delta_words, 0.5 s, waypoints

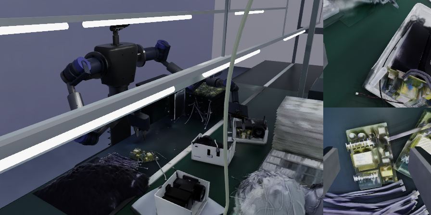R -129 767 1584, 7 97 22, 78 8 -62, 51. L 465 714 1599, -9 56 -82, -96 -26 -7, 79. Camera 897, 0 34 94, 100 0 0

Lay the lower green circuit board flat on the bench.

R left 27 down 2 near 2 tipaway 1 ccw 11 open 5 L left 2 up 2 near 2 tipaway 0 open 1
